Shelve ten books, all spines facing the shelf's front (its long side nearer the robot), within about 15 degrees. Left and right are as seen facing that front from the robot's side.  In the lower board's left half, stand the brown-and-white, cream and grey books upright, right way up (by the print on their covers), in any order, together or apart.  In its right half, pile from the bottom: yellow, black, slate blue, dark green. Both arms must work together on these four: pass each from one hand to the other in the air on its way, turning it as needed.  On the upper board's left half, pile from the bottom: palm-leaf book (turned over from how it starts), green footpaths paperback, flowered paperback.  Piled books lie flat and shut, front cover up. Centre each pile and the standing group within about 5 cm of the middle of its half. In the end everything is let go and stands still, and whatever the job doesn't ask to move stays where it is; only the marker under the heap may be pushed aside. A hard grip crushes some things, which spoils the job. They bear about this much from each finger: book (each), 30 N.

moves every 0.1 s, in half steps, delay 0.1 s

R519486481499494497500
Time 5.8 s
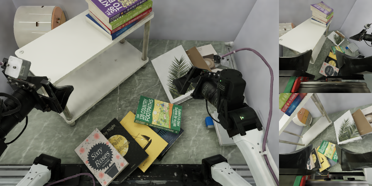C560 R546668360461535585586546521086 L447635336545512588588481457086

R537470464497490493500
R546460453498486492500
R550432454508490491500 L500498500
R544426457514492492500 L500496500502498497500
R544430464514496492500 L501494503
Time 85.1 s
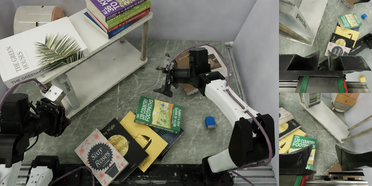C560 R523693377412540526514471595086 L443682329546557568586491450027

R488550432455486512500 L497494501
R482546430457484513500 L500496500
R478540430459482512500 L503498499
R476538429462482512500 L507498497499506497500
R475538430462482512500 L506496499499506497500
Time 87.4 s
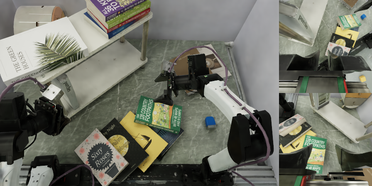C560 R522699368409539512509492599086 L443681329547556568585490448027

R542530505474514500500 L467488515505488503494
R559542504460520501500 L452482520507484504489
R568552500448524503500 L450482520507486504493
R565554491440524505500 L454482516507492504490
R560548483441524508500 L459482512510494504494
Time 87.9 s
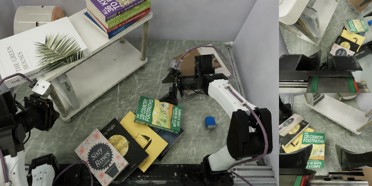C560 R530704371411541517521505598086 L434678333536556575592493461014

R558540479440524510500 L458480511511494505492
R558534479440524512500 L456480510512494503500
R554530477441524515500 L454480509512494503493
R553526479443526516500 L453480508513494501500
R550516480446526518500 L455480507513496501500
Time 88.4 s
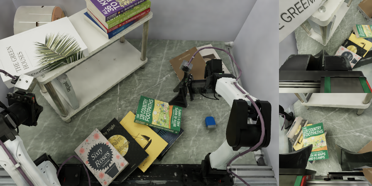C560 R543712369412544519536535586086 L422674337523553581596498474000

R549510479446526518500 L456478506514496500500
R546508475447528521500 L458476507514496500500
R544506475447528521500 L456474506517496499500
R538500474449530525500 L457472504517496499500
R531500470448530527500 L457470504518496497500
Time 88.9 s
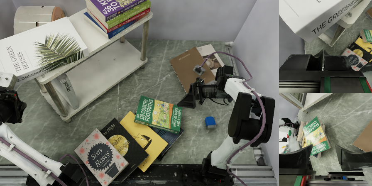C560 R554717367414544524549561563086 L407670338513548587599501485000

R519502462449530529500 L458468507520496498500
R510504454448530531500 L460464508521498497500
R498508450448528534500 L462458512522498495500
R494504454450528535500 L463450514522498495500
R489506458454528535500 L473446521523502493500
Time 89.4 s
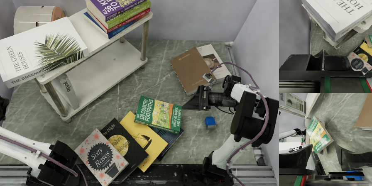C560 R558720360413541528549579536086 L397666339508542590600501491000

R485508460459530536500 L480440528522504495500
R483508466463530533500 L489438533522506495500
R484504476471528531500 L498438534521508497500
R487496490479524527500 L504446531519510496500
R492496495486518522500 L506458528516510493500
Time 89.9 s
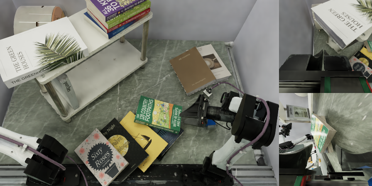C560 R554725350412535532538592505086 L390657343509534593600500490000

R493494496488514519500 L508468521513508494500
R496494495490512515500 L510474518510508495500
R495494492492510514500 L511476516509506496500
R497494493493510512500 L510476514508506498500
R497492493494508513500 L510478514508506498500
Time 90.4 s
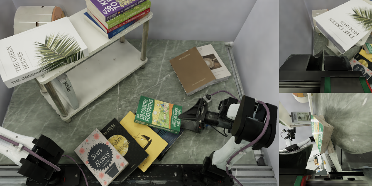C560 R552728348412532535532595493086 L389653347511531594599500488000

R497494493494508513500 L509480513508506498500
R498490496495506511500 L510484511508506498500
R498490499496506510500 L509488508507506497500
R499486502500504507500 L511488505507506497500
R501486503502504508500 L511490505507506497500
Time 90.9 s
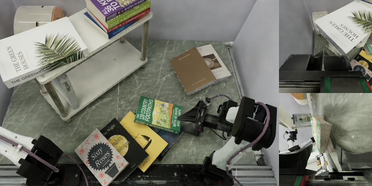C560 R552729346412531537529595488086 L389652348512529595599500488000

R502486501503502507500 L514490504507506497500
R502486501503502507500 L514490504507506497500
R500488500501500506500 L512492503504504498500
R498490499 L511494502
R498494499 L507496500
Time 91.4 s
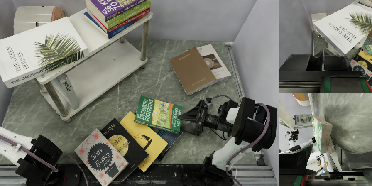C560 R552728347412529538527596489086 L390651349514527595599499486000

R500496500 L504498498
hold
hold
R502500504
R502500504
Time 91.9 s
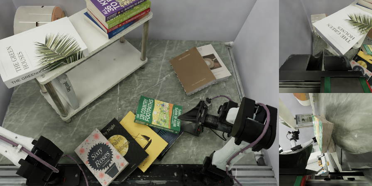C560 R552727346412528538525596488086 L391650349515527595599499485000

R503500507
R502500504
hold
hold
hold
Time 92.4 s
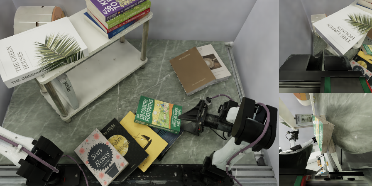C560 R552727347412528538526596490086 L391650349515527595599499485000

hold
L507500507500498500500
L515500514500494500500
L524500518500494500500
L529504518499492502500
L523506517497490501500
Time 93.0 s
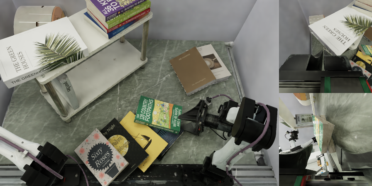C560 R552727347412528538526596490086 L396649350516525595599499483000

L517510518497488498500
L516510519497486498500
L516510519497486498500
L518508521497486498500
L516506519498486499500
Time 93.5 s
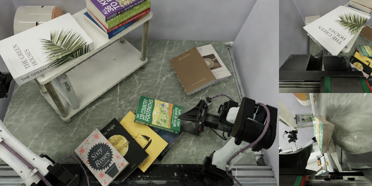C560 R552727347412528538526596490086 L406649353517526595598500483000

L513506520498484499500
L512508522498484499500
L515508521500488500500
L519508519500494500500
L513508506500500500500
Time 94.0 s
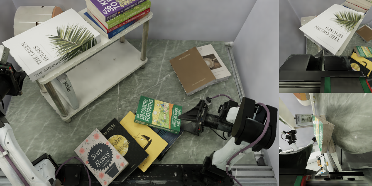C560 R552727347412528538526596490086 L415650354518527595598500481000

L509508494500504500500
L495528478505508503514
L492552464507514507509
L493578465507518507517
L508588472507524507507
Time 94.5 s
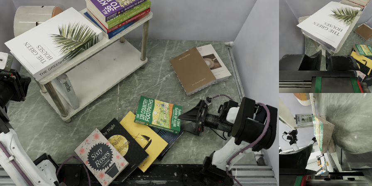C560 R552727347412528538526596490086 L414656349520525595598501479010

L520590479508528505507
L517594487510526504511
L516594489510524504511
L517592492511522505508
L517590496513522506512
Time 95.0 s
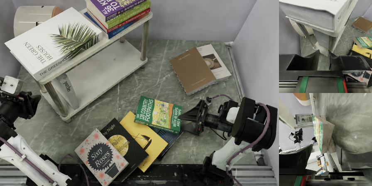C560 R552727347412528538526596490086 L418672346532522592594503467028

L516590501513522506511
L514586504515520507508
L504554505514514508500
L505544508512512507509
L505536510510512504509
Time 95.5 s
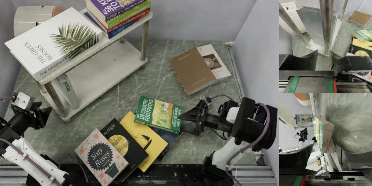C560 R552727347412528538526596490086 L421688345542519589590503457040

L508548510506512499507
L508546510502510497500
L506536509502510497500
L505530508504508498500
L505526508502508497500
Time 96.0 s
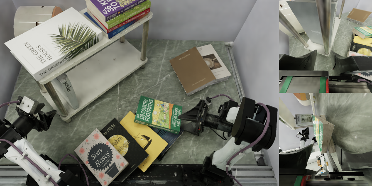C560 R552727347412528538526596490086 L422695346546517587588504453048

L506526506502508497500
L507520504502506497500
L508520503500506496500
L512522500499506494500
L512516500499506494500
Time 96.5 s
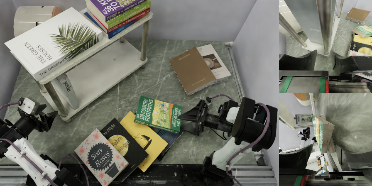C560 R552727347412528538526596490086 L423699347548517586587503451048

L509516501499504494500
L506512501499504494500
L504510500
L504510500
L504508500
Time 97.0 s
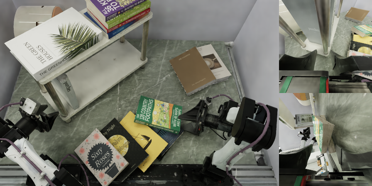C560 R552727347412528538526596490086 L423700347549517585587502450048

L506506499
L504504500
L503504499
hold
hold
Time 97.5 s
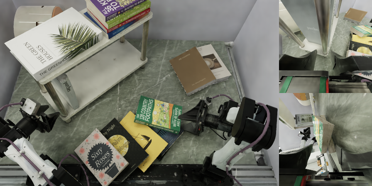C560 R552727347412528538526596490086 L424701347551516585586500449048

hold
hold
L496496510500496500500
L495492520500492500500
L500492526502492501500
L498490529501492503500
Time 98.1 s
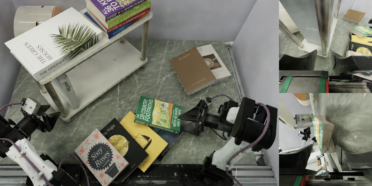C560 R552727347412528538526596490086 L425701348552515584585499447048

L493490531500488504500
L490492531496486502500
L490498531496484502500
L490496531499484502500
L490496531499484502500
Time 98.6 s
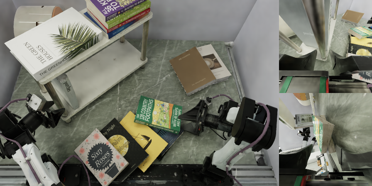C560 R552727347412528538526596490086 L429700352554514583584500445048

L487494532501482503500
L490494527501486503500
L492498524499488502500
L488500519499488502490
L486500515499486502490
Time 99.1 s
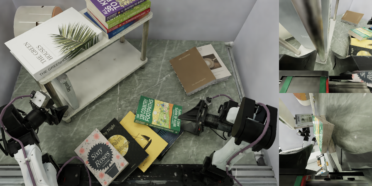C560 R552727347412528538526596490086 L431700354555514582583500444047

L481500512499486502481
L481498512499486502481
L485498509499488502481
L490498505497492501482
L493498503499494502484
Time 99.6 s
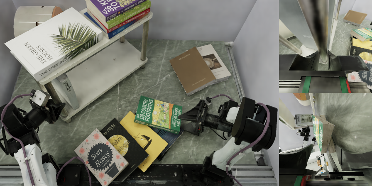C560 R552727347412528538526596490086 L430700356552515584585500447024

L493498503499494502490
L493498503499494502490
L493498503499496502490
L493498503
L493498503
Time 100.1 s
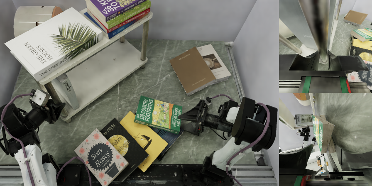C560 R552727347412528538526596490086 L430700356551515585586500448024

L494498501
L497498501
L500498500
L505500496498498499490
L506500494
L511502490
L515504488
L517506485
